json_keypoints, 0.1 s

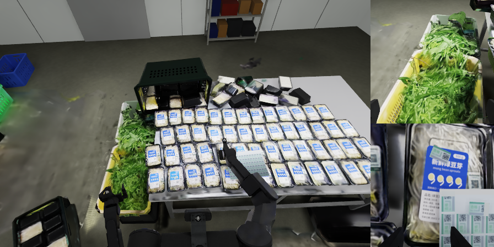R 582 -243 142, 42 -2 -91, 7 -100 5, 42. L 355 468 212, 92 21 -34, 22 -98 -1, 99. Camera -55 36 1335, 62 -1 -79, -3 -100 -2
{"right": {"points": [531.2, -241.0, 250.7, 579.6, -212.3, 140.3, 584.0, -274.0, 143.6]}, "left": {"points": [245.0, 442.7, 252.7, 368.0, 409.6, 211.4, 342.0, 525.7, 212.5]}}

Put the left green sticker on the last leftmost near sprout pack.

{"right": {"points": [543.6, -274.7, 248.2, 593.3, -247.5, 137.8, 595.0, -310.6, 141.1]}, "left": {"points": [245.0, 442.4, 252.5, 368.1, 409.4, 211.2, 342.1, 525.5, 212.2]}}
